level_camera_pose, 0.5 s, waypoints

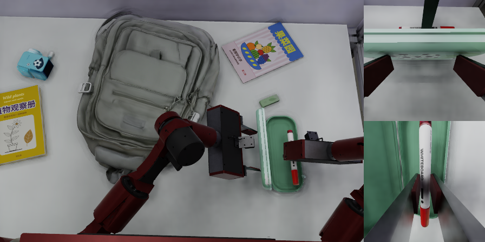R 293 919 243, -30 94 18, 95 30 1, 14. L 177 891 248, 71 71 1, 1 1 -100, 92. Camera 969, 0 94 35, 100 0 0
R573730311470594518595530501014 L544723312571571501501501400092

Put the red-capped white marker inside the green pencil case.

R572733311470594519595530501009
